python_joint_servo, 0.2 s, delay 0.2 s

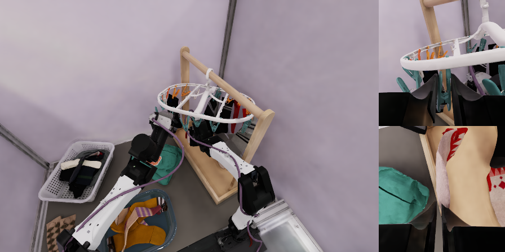R joints 6 91 75 -19 6 15, 459 -270 192, 80 -2 -59, -14 -98 -15, 4. L joints -52 115 117 17 -9 16, 410 -155 468, 70 -64 32, -61 -77 -20, 17. Camera -59 -41 916, 63 -26 -73, -38 -92 0
right.servo_j([0.105, 1.592, 1.307, -0.333, 0.102, 0.253])
right.gripper.move(0.004)
left.servo_j([-0.916, 2.006, 2.050, 0.296, -0.158, 0.274])
left.gripper.move(0.017)

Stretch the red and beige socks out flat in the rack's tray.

right.servo_j([0.183, 1.578, 1.280, -0.278, 0.285, 0.693])
right.gripper.move(0.000)
left.gripper.move(0.012)
